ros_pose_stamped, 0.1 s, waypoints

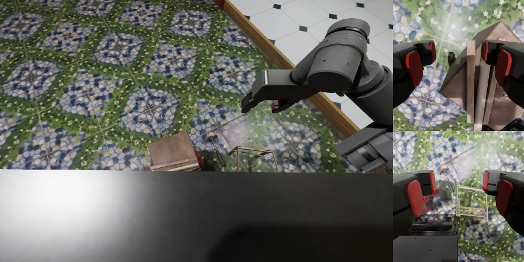R 560 -264 301, 28 0 -96, 0 -100 0, 106. L 254 813 -88, 11 10 -99, 71 -70 0, 106. Base. Camera 137 -2 957, 43 0 -90, 1 -100 1
right_pose: {position: {x: 0.5599, y: -0.2636, z: 0.3015}, orientation: {x: 0.990, y: -0.001, z: 0.142, w: 0.000}}
right_gripper: {position: 0.1060}
left_pose: {position: {x: 0.2540, y: 0.8134, z: -0.0883}, orientation: {x: -0.920, y: -0.385, z: -0.069, w: 0.028}}
left_gripper: {position: 0.1060}
base: {forward: 0.0000, left: 0.0000, turn_left: 0.000}

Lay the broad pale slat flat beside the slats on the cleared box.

right_pose: {position: {x: 0.5603, y: -0.2628, z: 0.3024}, orientation: {x: 0.990, y: -0.001, z: 0.142, w: 0.004}}
right_gripper: {position: 0.1058}
left_pose: {position: {x: 0.2537, y: 0.8102, z: -0.0785}, orientation: {x: -0.920, y: -0.386, z: -0.062, w: 0.031}}
base: {forward: 0.0000, left: 0.0000, turn_left: -0.001}
